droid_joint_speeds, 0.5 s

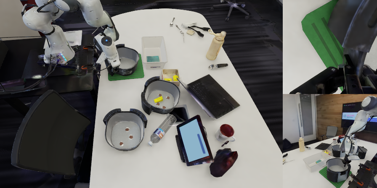R joints -39 40 23 -148 37 189 -30, 374 -96 73, 8 15 -99, 48 86 17, 6. Camera 443 -1034 1120, 7 55 -83, 99 -13 0

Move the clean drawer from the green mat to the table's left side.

[0.07, -0.34, -0.03, -0.14, 0.04, -0.21, 0.06, 1.00]
